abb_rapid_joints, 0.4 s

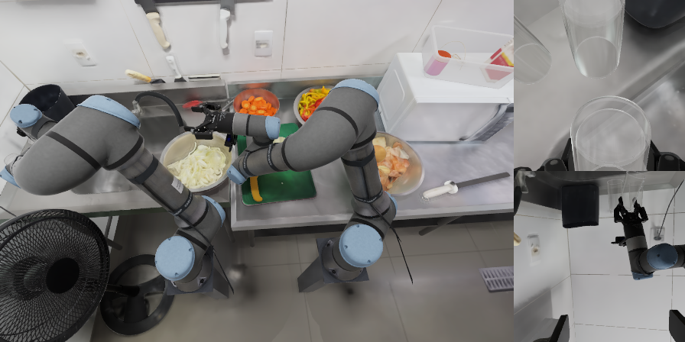R joints -39 -121 -112 53 117 180, 451 250 317, 22 98 -1, -98 22 0, 88. L joints -30 -117 -97 -36 90 3, 473 822 119, 18 31 -93, 84 -55 -2, 61. Camera -169 39 978, 51 -2 -86, -6 -100 -1
T_ROB_R: MoveAbsJ [-39.2,-121.2,-112.0,53.0,116.7,179.7], vmax, fine, tool0;
T_ROB_R: g_MoveTo 87.6;
T_ROB_L: MoveAbsJ [-30.5,-116.7,-96.8,-35.6,90.1,2.7], vmax, fine, tool0;
T_ROB_L: g_MoveTo 61.3;

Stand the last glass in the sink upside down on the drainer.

T_ROB_R: g_MoveTo 87.5;
T_ROB_L: MoveAbsJ [-33.0,-116.9,-101.0,-13.8,118.1,-31.5], vmax, fine, tool0;
T_ROB_L: g_MoveTo 20.6;
